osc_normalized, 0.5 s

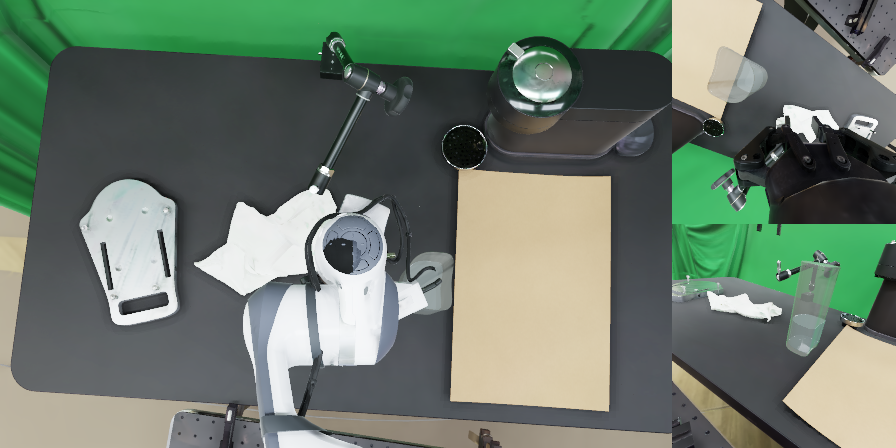R 438 58 267, -1 2 -100, -54 84 2, 37. Camera 331 45 1426, 16 3 -99, 13 -99 -1

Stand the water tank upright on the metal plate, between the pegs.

[0.065, -0.621, -0.035, -0.002, 0.009, -0.600, 0.09]
